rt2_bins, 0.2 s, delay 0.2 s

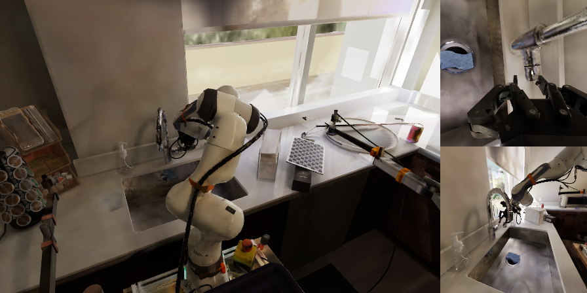R 707 -130 111, 47 29 -83, 88 -5 48, 44. Camera -554 176 904, 78 -33 -53, -38 -92 0

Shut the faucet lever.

0 127 128 127 128 128 128 129
